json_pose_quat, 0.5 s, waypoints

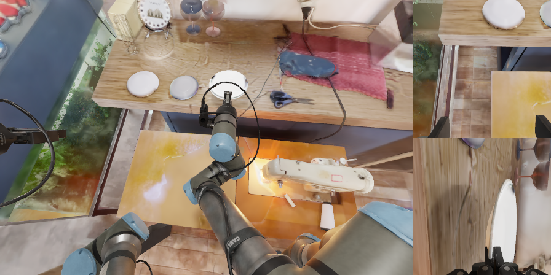R 654 -118 251, 90 -1 -43, 43 0 90, 4. L 375 374 432, 48 0 -88, 3 -100 1, 88. Camera 235 -103 843, 36 8 -93, 10 -99 -5
{"right": {"position": [0.654, -0.118, 0.251], "rotation": [0.381, 0.600, 0.596, 0.375], "gripper": 0.004}, "left": {"position": [0.375, 0.374, 0.432], "rotation": [0.001, 0.968, 0.013, 0.249], "gripper": 0.088}}

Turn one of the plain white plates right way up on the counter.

{"right": {"position": [0.679, -0.118, 0.224], "rotation": [0.383, 0.598, 0.594, 0.378], "gripper": 0.000}}
